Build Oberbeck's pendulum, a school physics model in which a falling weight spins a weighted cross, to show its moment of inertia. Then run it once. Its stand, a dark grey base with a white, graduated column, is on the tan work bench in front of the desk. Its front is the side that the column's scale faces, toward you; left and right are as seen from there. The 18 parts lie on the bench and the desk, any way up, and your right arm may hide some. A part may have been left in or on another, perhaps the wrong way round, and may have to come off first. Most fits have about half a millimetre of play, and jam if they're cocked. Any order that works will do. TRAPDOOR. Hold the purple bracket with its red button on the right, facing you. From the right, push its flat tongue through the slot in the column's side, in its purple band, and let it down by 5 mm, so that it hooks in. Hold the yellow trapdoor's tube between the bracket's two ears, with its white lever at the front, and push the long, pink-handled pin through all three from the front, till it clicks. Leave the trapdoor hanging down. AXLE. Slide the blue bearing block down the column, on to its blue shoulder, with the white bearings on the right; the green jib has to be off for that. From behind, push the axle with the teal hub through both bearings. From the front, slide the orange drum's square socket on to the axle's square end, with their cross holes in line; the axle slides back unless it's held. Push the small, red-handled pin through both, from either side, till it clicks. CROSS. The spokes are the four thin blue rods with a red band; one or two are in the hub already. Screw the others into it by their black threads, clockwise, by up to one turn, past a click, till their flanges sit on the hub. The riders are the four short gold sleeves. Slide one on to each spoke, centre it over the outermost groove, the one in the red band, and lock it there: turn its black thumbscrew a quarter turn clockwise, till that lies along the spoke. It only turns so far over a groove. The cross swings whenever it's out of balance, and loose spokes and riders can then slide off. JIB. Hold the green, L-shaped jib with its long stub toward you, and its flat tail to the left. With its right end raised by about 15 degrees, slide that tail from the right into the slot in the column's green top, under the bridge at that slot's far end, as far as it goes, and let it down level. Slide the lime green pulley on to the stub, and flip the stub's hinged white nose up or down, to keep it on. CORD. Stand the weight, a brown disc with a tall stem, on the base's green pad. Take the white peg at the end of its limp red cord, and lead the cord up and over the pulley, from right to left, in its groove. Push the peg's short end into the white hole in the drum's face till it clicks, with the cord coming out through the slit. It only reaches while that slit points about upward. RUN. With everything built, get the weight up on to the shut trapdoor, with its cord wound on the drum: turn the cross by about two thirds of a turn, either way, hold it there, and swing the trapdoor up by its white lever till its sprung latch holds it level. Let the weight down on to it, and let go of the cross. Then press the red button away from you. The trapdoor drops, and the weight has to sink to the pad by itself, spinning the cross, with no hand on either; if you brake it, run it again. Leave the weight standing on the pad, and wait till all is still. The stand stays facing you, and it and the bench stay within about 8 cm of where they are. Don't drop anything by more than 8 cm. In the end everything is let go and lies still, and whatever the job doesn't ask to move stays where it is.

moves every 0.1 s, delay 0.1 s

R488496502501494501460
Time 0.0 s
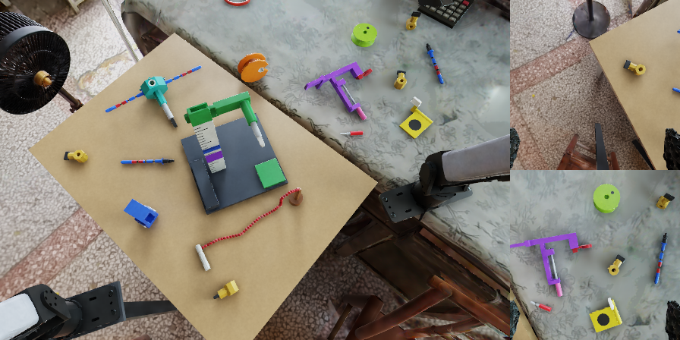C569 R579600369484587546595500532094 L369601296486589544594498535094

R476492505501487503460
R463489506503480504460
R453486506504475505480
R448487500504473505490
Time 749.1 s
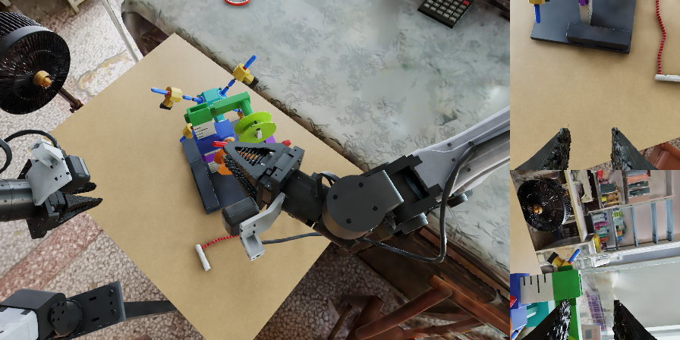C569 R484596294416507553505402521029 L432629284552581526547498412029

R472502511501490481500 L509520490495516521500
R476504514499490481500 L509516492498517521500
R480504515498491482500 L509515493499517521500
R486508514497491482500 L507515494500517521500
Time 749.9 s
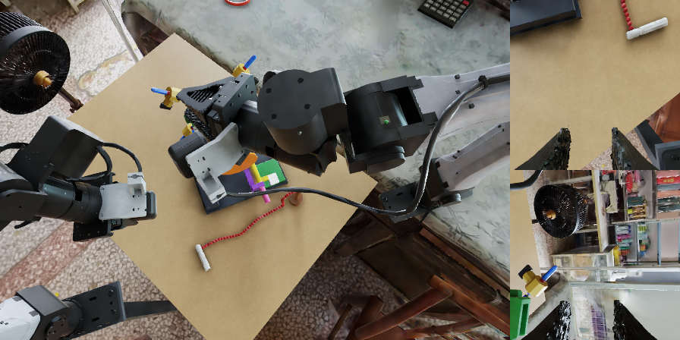C569 R472586308414526544485405526029 L443640278527596505508502400029

R501515514493491483500 L508512494504519520500
R505519517490491481500 L508511494505519521500
R508521518488490480500 L508511494505519521500
R515524521484490478500 L508510494506520520500
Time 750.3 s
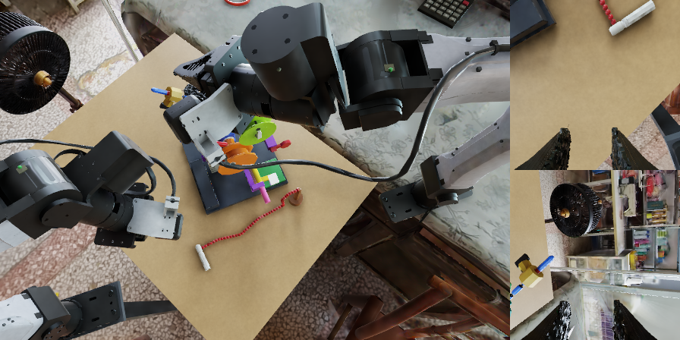C569 R472585315415536538475408531029 L449644275515599503489505401029

R520526521481490478500 L508510494507520520500
R527529520478490478500 L508510493508520520500
R531532517476490479500 L508510493508520520500
R533534512474490480500 L508509493509520520500
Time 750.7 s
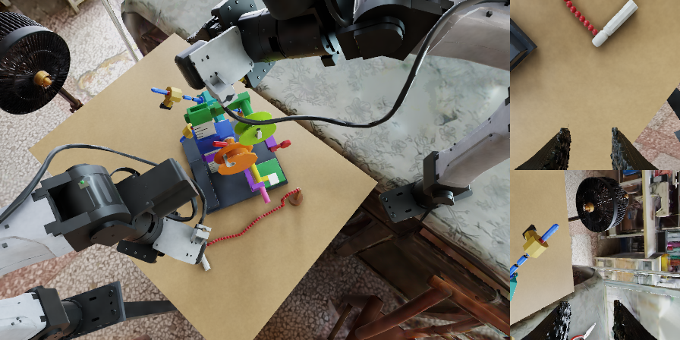C569 R478586330421554527461420546029 L456649271500600507465506407029

R534534508473491482500 L507509493510521520500
R534533504472491485500 L507508492511521520500
R535532501471492487500 L507508491511521519500
R530530495473492489500 L507507491512521519500
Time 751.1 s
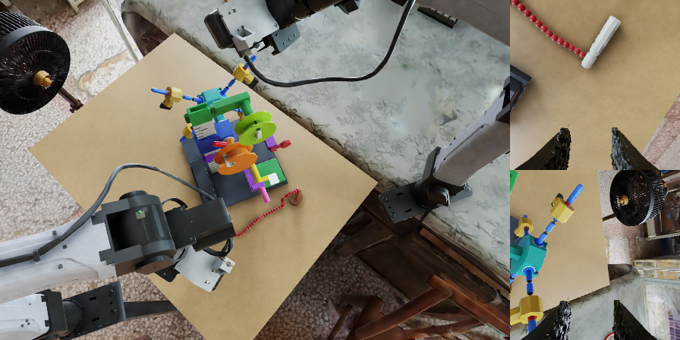C569 R486590338426566514453435560029 L462652267490599514447507415029

R525528490476493491500 L507507491512521519500
R521526486479492492500 L507508489512521518500
R520525488480493493500 L508508489512521516500
R524526493477495494500 L507510487512521515500
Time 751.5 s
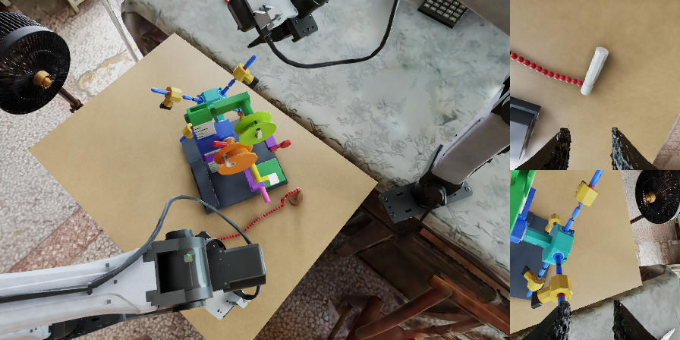C569 R494595341429571499450451572029 L468657260483595526428506431029

R528527496473496495500 L508511487513521514500
R529525497470498497500 L504517493512518513500
R528525494468498498500 L502522500511516511500
R523521492469498501500 L499515507509511508500
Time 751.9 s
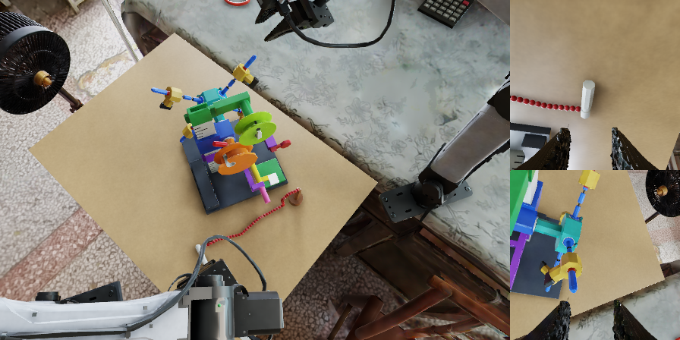C569 R500598347428569490454464581029 L471661255480592535417503444029

R519516493470498505500 L495510509507507507500
R517510493472500507500 L493505507506505506500
R515506493473501508500 L492504506506504506500
R506512489473502507500 L491504506506504507500
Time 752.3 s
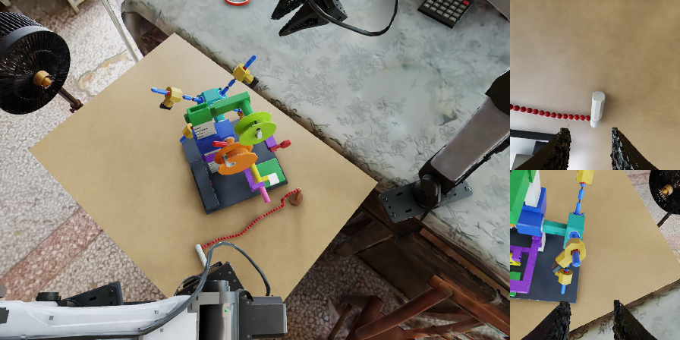C569 R507600352423560479461480590029 L473663256481591538415504448029

R498516487475502506500 L490504506505504507500
R494517485479501505500 L491503505504503507500
R492510486485499504500 L492502503503502505500
R492505485490498504500 L495500501502501503500
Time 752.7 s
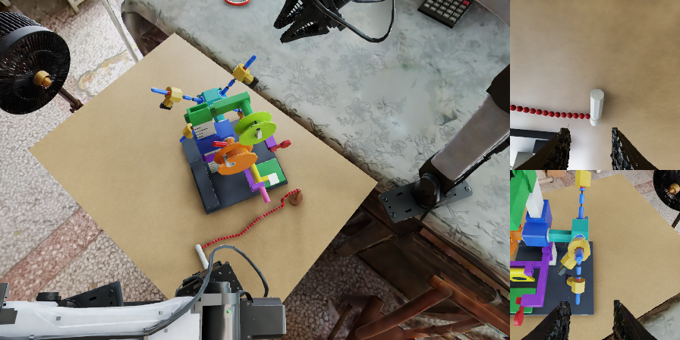C569 R506605352420553474466495594029 L472665257479588542413503450029

R492505484492497503500 L495499500
R493508483492497502500 L496499500
R493508480493496501500 L496499500
R493508480493496501500 L496499500
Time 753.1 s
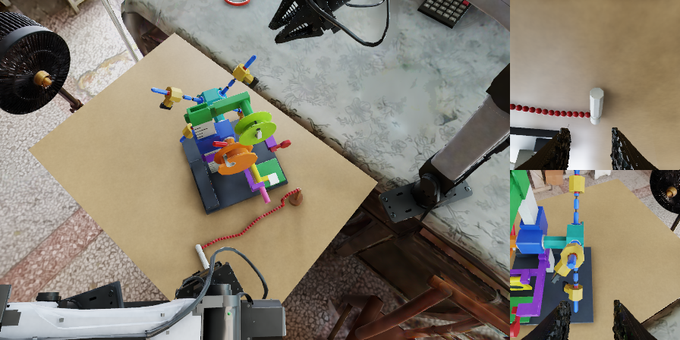C569 R504605353418551474467496594029 L471665257479588543413503451029

R494507481493496501500 L497499500
R497506482493496500500 L498500500
R499505483494496500500 L499500500
R501505483494496500500
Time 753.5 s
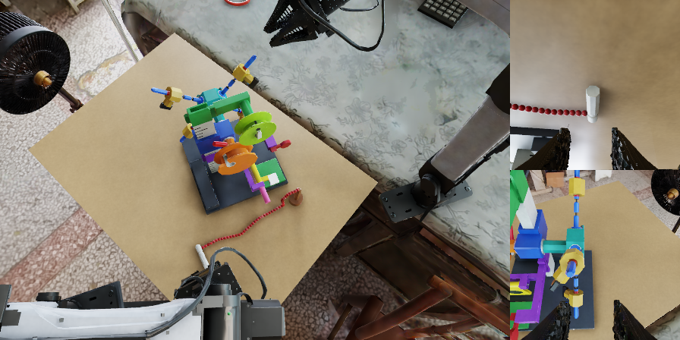C569 R502606352418551473467496594029 L471664257478588543413502451029

R501505483494496500500
R501505483494496500500
R501505482494496500500
R501503484495497500500
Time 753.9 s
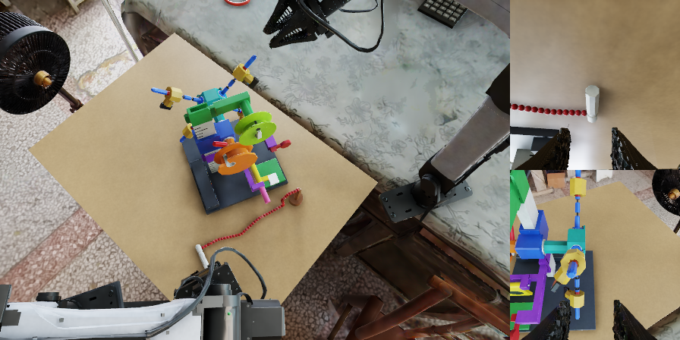C569 R502608351418550471466498594029 L470664257478588543413502451029

R502499489496498500500
R503496493
R503496495
R503497497
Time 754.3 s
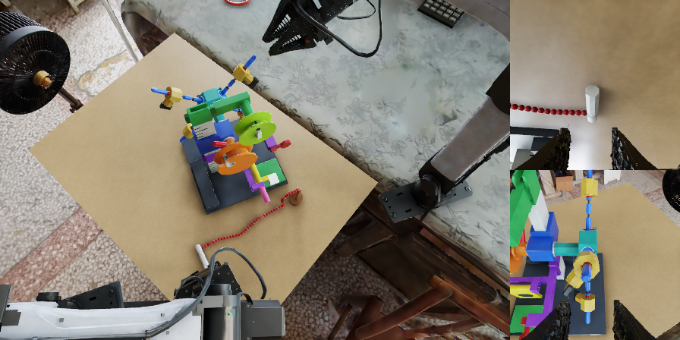C569 R502608348419549468464500593029 L470664257478588543413502451029

R502499498
R501502499
hold
hold
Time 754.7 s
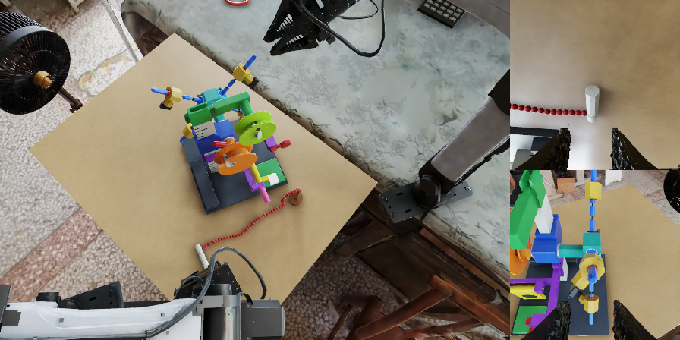C569 R502607348419549468464501593029 L470664257478588543413502451029

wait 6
R491506502
R484509503
R480511505501501500500
R480515506
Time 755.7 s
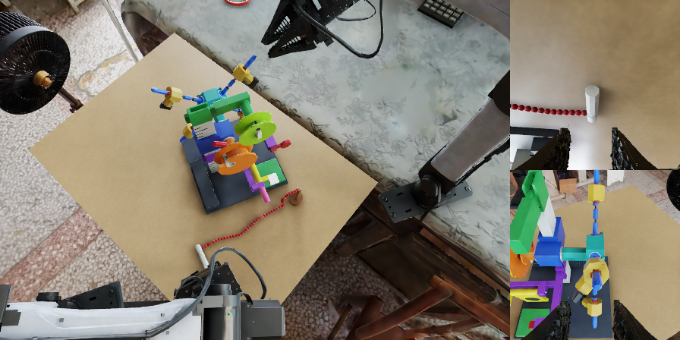C569 R500607345419548466463502593029 L470664257478588543413502451029

R483519507
R484520507501502498500
R487516508
R487513508
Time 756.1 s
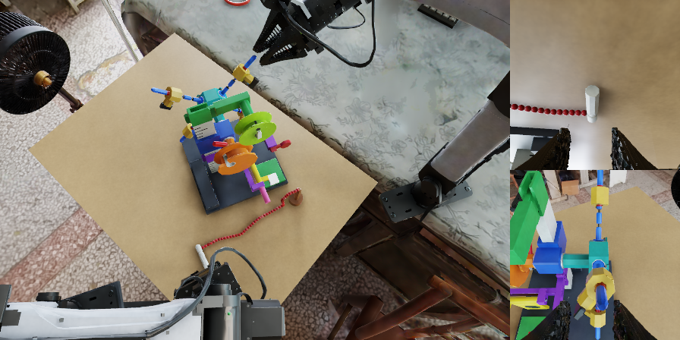C569 R497609344419548465462504593029 L470664257478588543413502451029

R488514507502501499500
R488515506
R489514505
R489513505
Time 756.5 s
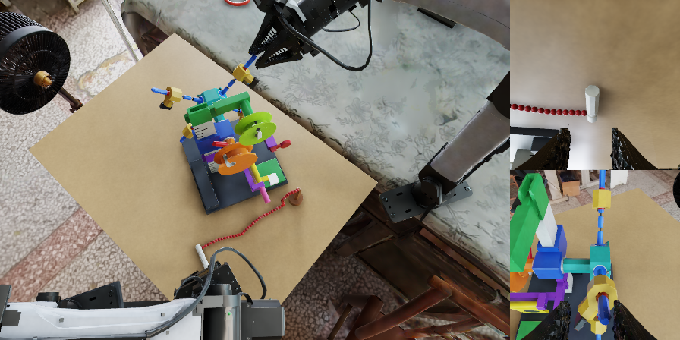C569 R495610342419547465462504592029 L470664257478588543413502451029

R490512507
R492510509503501500500
R493510510503501500500
R494510510
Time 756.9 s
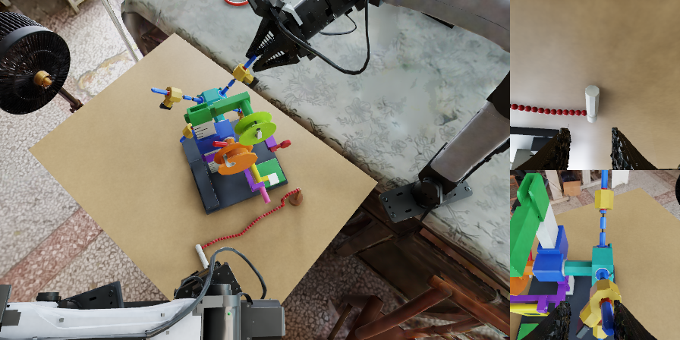C569 R494611342419547465462504592029 L470664257478588543413502451029

R494510510
R494510510
R495509509
R497507506
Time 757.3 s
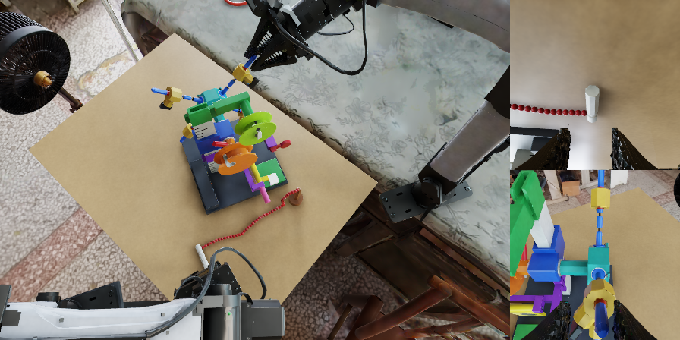C569 R493612343419548465462503592029 L470664257478588543413502451029

R499503504
hold
hold
R500500500500500500495
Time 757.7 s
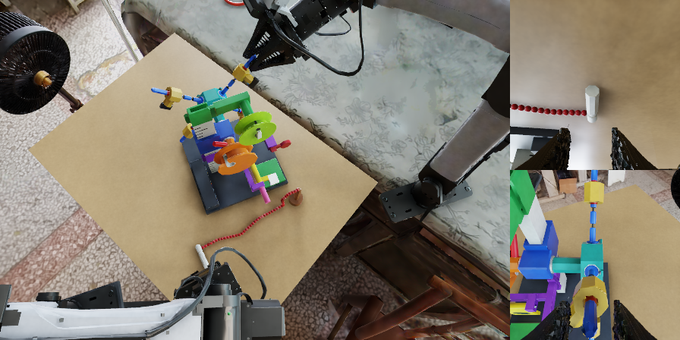C569 R493613344419548466463502593029 L470664257478588543413502451029

R500500500500500500495
R500500500500500500495
R500500500500500500495
R500500500500500500495
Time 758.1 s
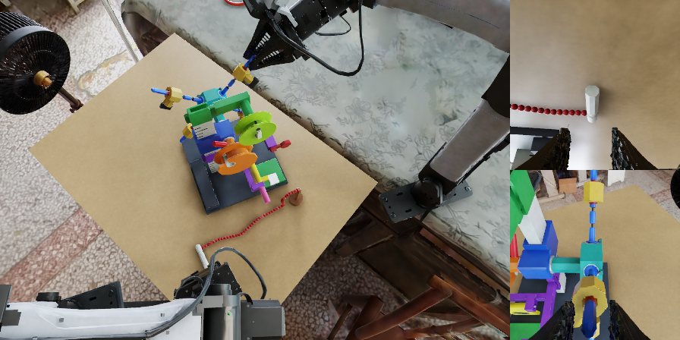C569 R493613344419548466463502593022 L470664257477588543413502451029

R500500500500500500495
R500500500500500500495
R500500500500500500495
R500500500500500500495
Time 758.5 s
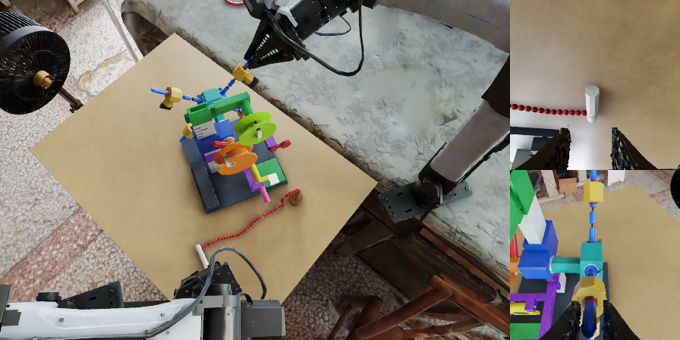C569 R493613344419548466463502593016 L470664257477588543413502451029

R500500500500500500495
R500500500500500500495
R500500500500500500495
R500500500500500500495
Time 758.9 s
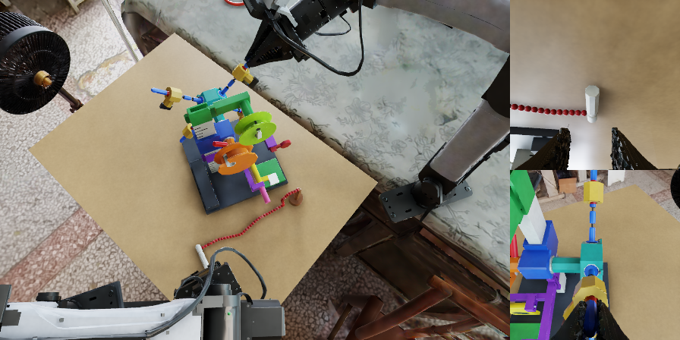C569 R493613344419548466463502593008 L470664257477588543413502451029

R500500500500500500495
R500500500500500500495
R500500500500500500495
R500500500500500500508
hold
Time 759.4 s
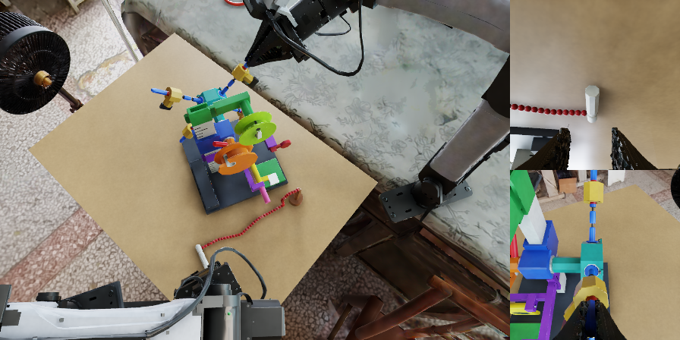C569 R493613344419548466463502593007 L470664257477588543413502451029

hold
hold
L502507505501501498500
L504514509501501496500
L506514510501501495500
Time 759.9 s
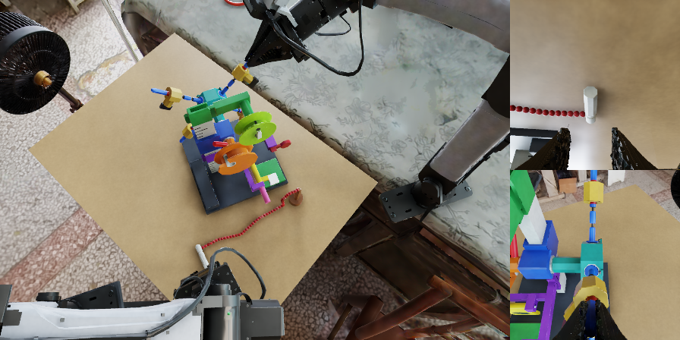C569 R493613344419548466463502593007 L469666257477587543413501451029

L507513511501501495500
L506511511501501496500
L503510510
L504507508
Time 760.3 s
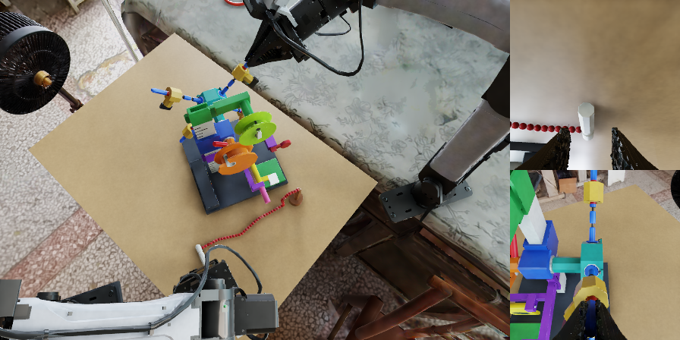C569 R493613344419548466463502593007 L468670259478588542413501451029

L504506508501501498500
L504506508502500499500
L502508508
L502507507
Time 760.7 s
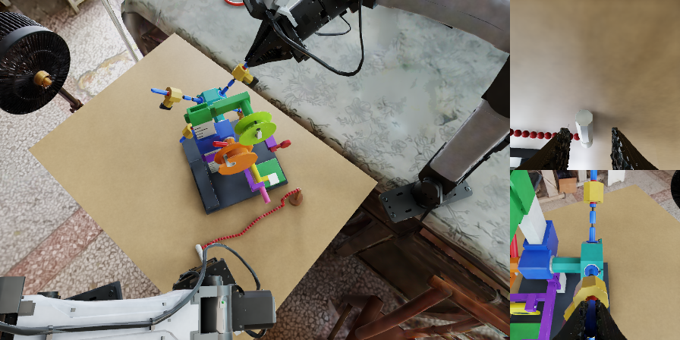C569 R493613344419548466463502593007 L468672259478588542413502451029

L501507508
L502507508
L502506508
L503504507
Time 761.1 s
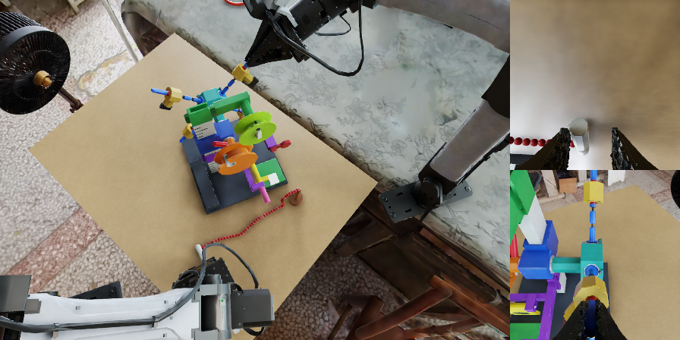C569 R493613344419548466463502593007 L467673260478588542413501451029

L504502507
L504502507
L504502507
L504502507
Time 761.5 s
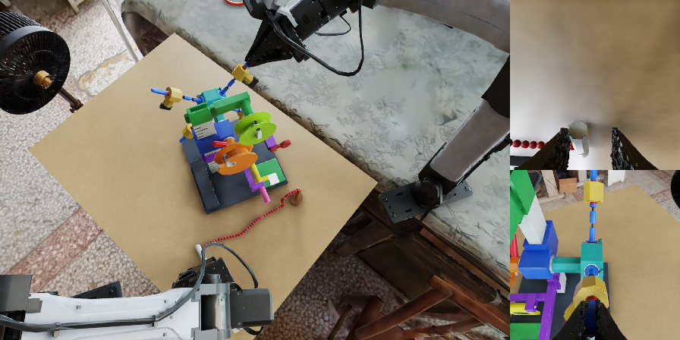C569 R493613344419548466463502593007 L467674260478588542413501451029

L503501506
L503500505
L502499503
L502499503
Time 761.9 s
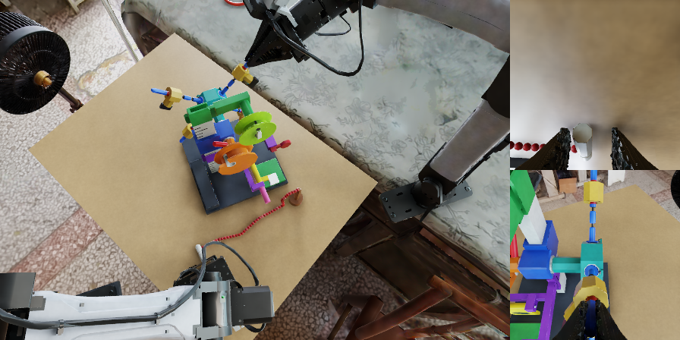C569 R493613344419548466463502593007 L468674261478588542413502451029

L502499503
L501499502
hold
hold
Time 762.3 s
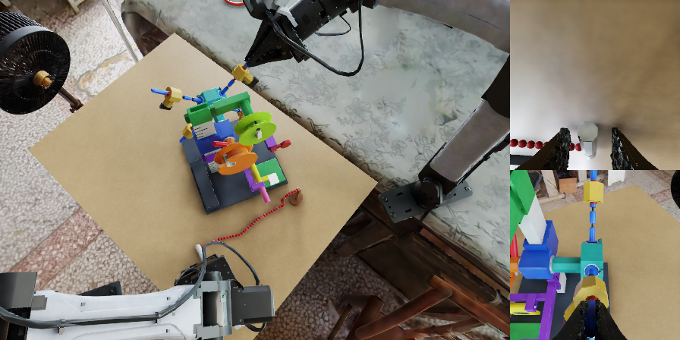C569 R493613344419548466463502593007 L468674262479587544413503451029

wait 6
L501500500500500500493
L501500500500500500493
L501500500500500500486
L501500500500500500487
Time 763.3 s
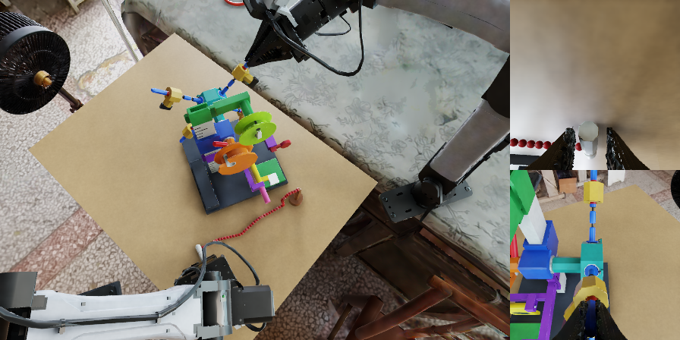C569 R493613344419548466463502593007 L468674262479587544413503452018

L501499500500500500489
L501499500500500500493
L501499500500500500493
L501499500500500500495
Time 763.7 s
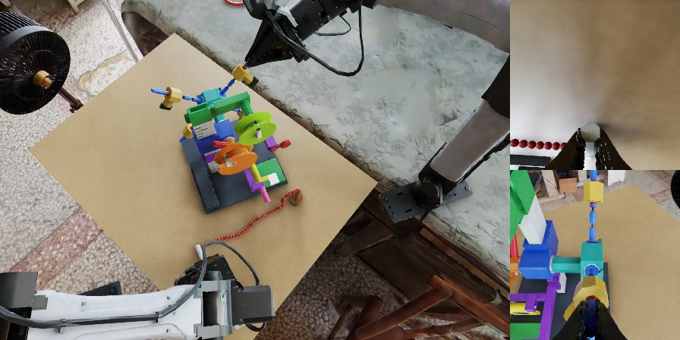C569 R493613344419548466463502593007 L468674262479587544413503452010

L501499500500500500495
hold
hold
hold
hold
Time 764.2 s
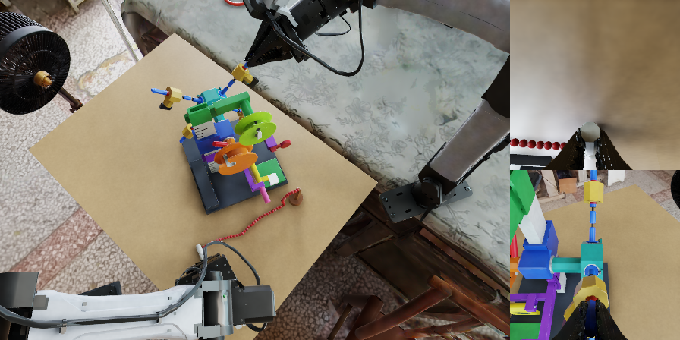C569 R493613344419548466463502593007 L468674262479587544413503452010

hold
R505506502 L495493498500500502492
R509513504 L492486496500501503492
R513519505 L493479495
R516524505 L495475495
R515527505502500498508 L500467497503500496492
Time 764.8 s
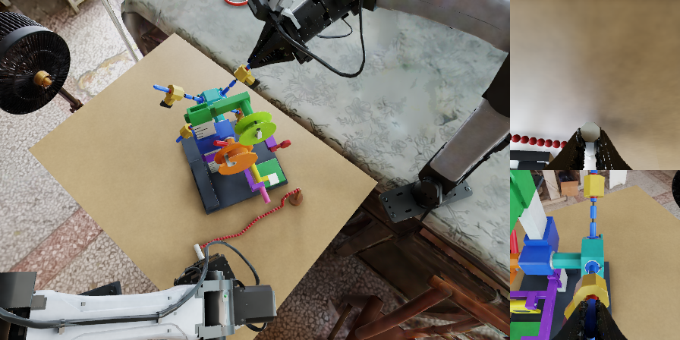C569 R495616345419547465462504593007 L467672262476587544413500452010

R513526505503500499500 L505461497505500490492
R510523504504500500500 L513455497507501484492
R508521503504500500500 L521452498509501479492
R505513502504499501500 L518461499508500482492
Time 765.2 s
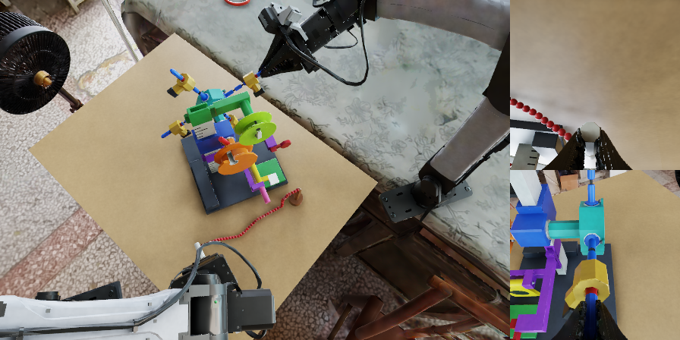C569 R499626346420549466464506593008 L471662261486587548412512453010

R503512502504499501500 L520462499508500482492
R503513502503499502500 L523460499508500481492
R503515502 L524460499508500481492
R502518502 L525459500508500480492
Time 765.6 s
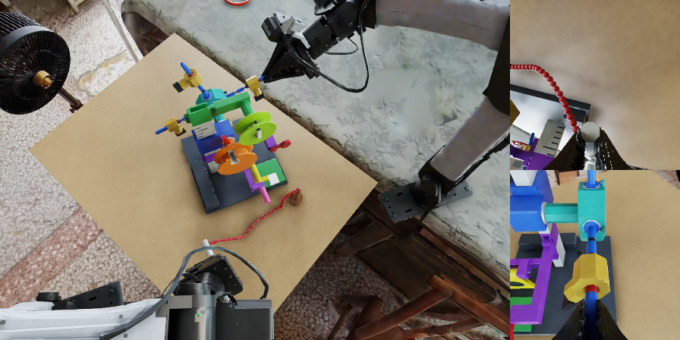C569 R500629347420549466463504593008 L476655261496585553414524455010

R502520502 L525460501508500480492
R501519501 L526461502507501480492
R500517501 L529459502507501478492
R499513501 L532456504507501476492
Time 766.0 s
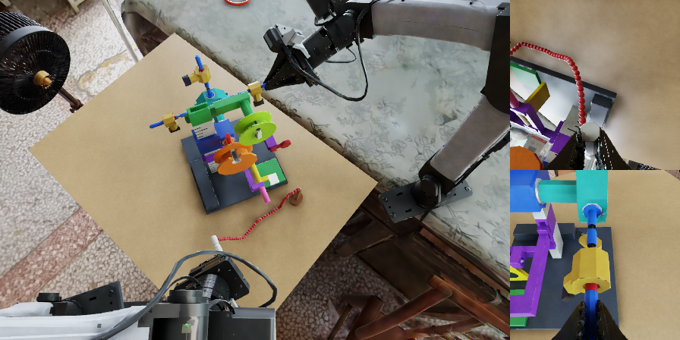C569 R501636347420549466463504593008 L482646263507581558417537458010

R499511501 L534455506508501476492
R499507501 L534454507508501475492
R499504501 L534453508508501475492
L534450509508502475492
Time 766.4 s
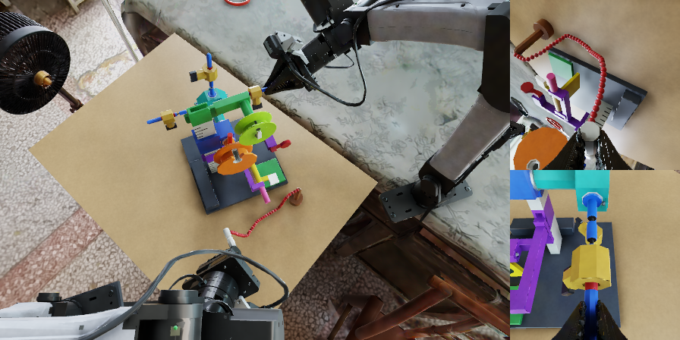C569 R501638346420549466463503593008 L488639264516576562422549461010

L535448509509502474492
L535446509509502473492
L535445510509502473492
L534444511508502473492
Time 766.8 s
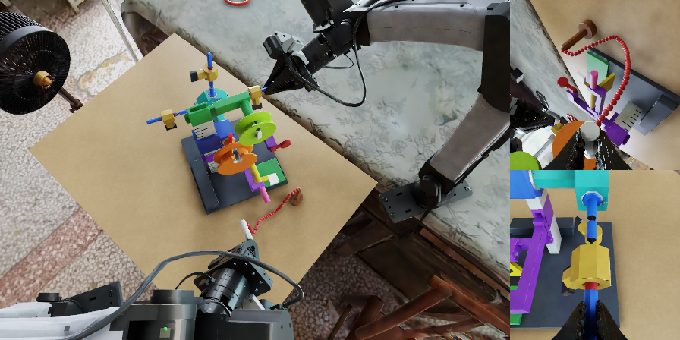C569 R501639347419549466463503593008 L497631267530568567429562468010

L533442513508501472492
L531441515508501472492
L530439515508501471492
L535438517508502470492
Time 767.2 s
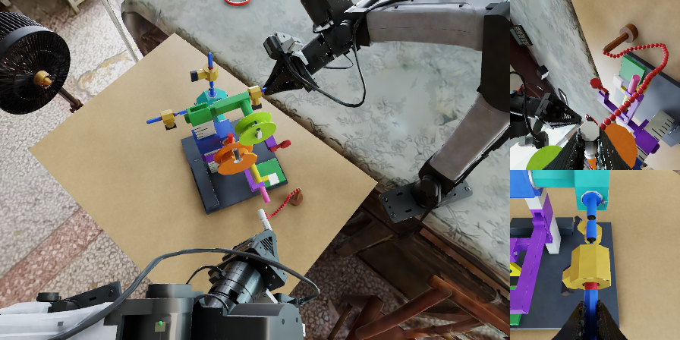C569 R501639347419549466463503593008 L505624270540560569437573473010

L539436519508503468492
L535441517507503470492
L533438518507503470492
L531436518507503469492
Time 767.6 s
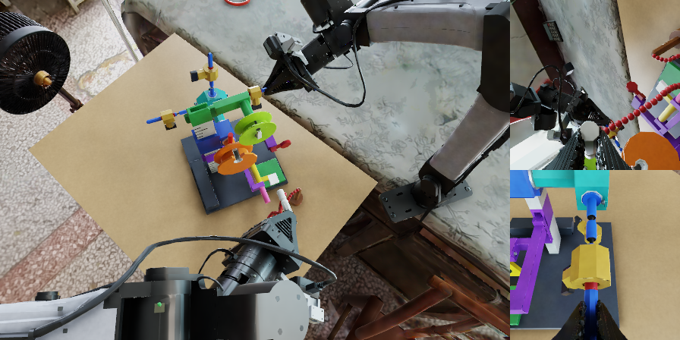C569 R501639347419549466463502593008 L512615276549548573448583480010

L527442515506503472492
L525442515506504472492
L524445514506504474492
L521450510505504476492
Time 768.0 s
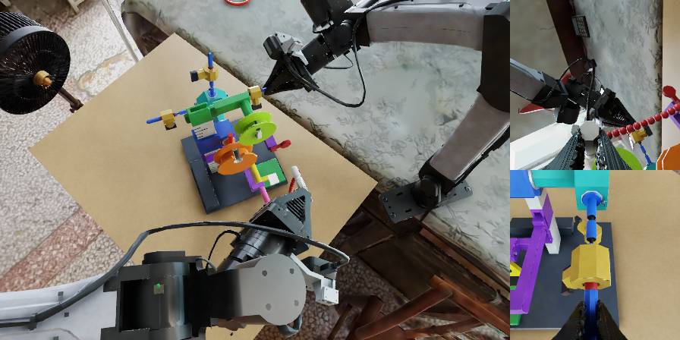C569 R501639347419549466463502593008 L516607281554538575459590484010

L517456511504503480492
L514461511503502484492
L512466509502502486492
L511466507502502486492
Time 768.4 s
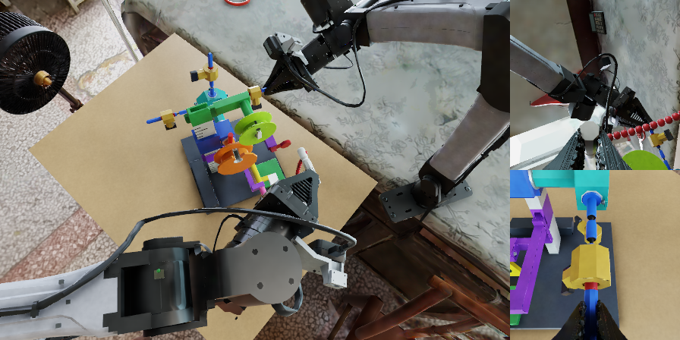C569 R501639347419549466463502593008 L518601287556531577465593487010

L511467504501503486492
L511467503501503486492
L510468504501502486492
L509471502501502487492
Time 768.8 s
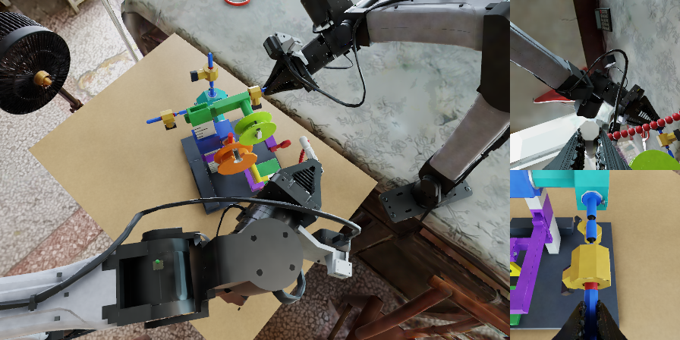C569 R501639347419549466463502593007 L518597289556529577468594488010

L509472502501502488492
L509472503501502487492
L508471503502501487492
L507474502501502488492
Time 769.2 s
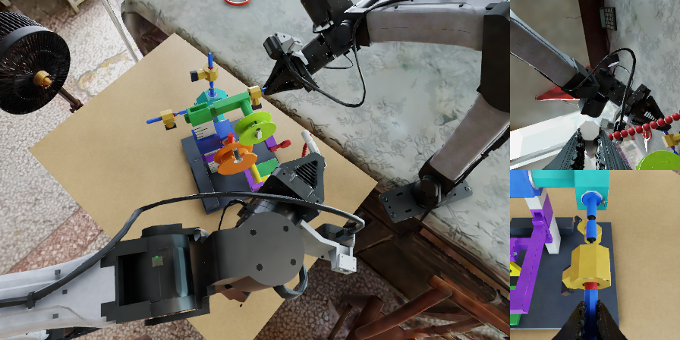C569 R501639347419549466463502593007 L519595290556528578470595488010

L508476500501502488492
L508476499501502488492
L507477500501502489492
L507477499501503489492
L507477499501503489492
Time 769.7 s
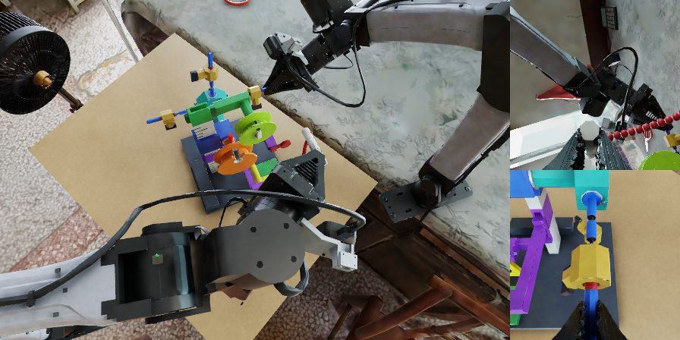C569 R501639347419549466463502593007 L519595290556528578470595488010

L507478499501502489492
L506480499501502490492
L504483500501501491492
L503488500501501494492
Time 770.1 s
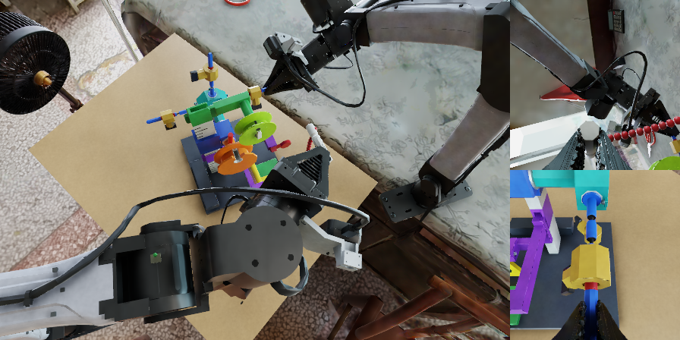C569 R501639347419549466463502593007 L521591290559524577476596489010

L501492500501500496492
L500496500
L499498500
hold
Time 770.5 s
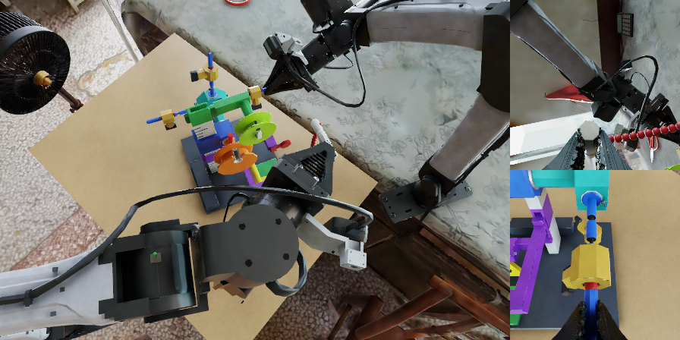C569 R501639347419549466463502593007 L521589290560521577480597490010

L498501500
L498501500
L498501500
L498502500
L498502500
L498501500
L498502500
L499501499
L499501499
L499502499
hold
L499501499499501501492
L499502499499501502492
L498498498499501503492
L498494499499501503492
L498486499499501503492
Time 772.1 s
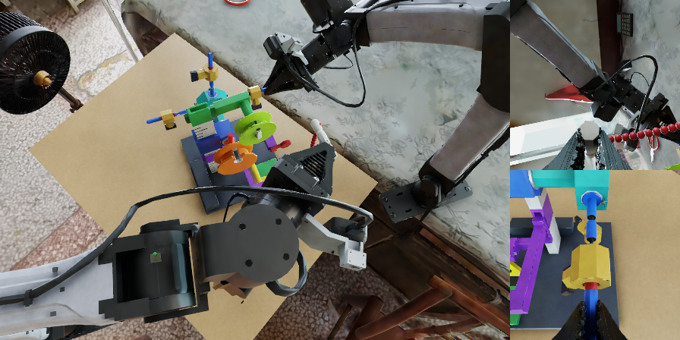C569 R501639347419549466463502593007 L521590290560523577477597489010

L499477499
L499471499
L500473499
L500477499
